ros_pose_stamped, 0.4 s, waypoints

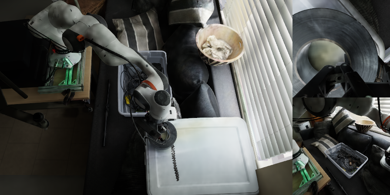R 535 -556 66, -7 -4 -100, -70 71 2, 42. Camera 472 -909 1149, 2 45 -89, 100 -6 0
pose: {position: {x: 0.5351, y: -0.5565, z: 0.0665}, orientation: {x: 0.378, y: -0.925, z: 0.007, w: 0.040}}
gripper: {position: 0.0420}

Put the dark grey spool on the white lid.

pose: {position: {x: 0.5609, y: -0.5635, z: 0.0657}, orientation: {x: 0.388, y: -0.921, z: 0.031, w: 0.031}}
gripper: {position: 0.0058}
